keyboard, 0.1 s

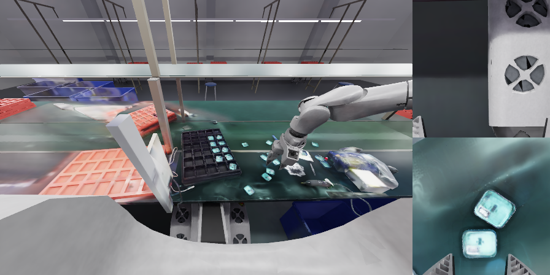R 359 500 385, 5 99 13, -91 -1 41, 51. L -264 806 54, 0 93 37, 100 0 -1, 118. Base. Camera 564, 0 63 78, 100 0 0

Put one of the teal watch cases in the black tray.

R> d2 f2 w1 q1 x1
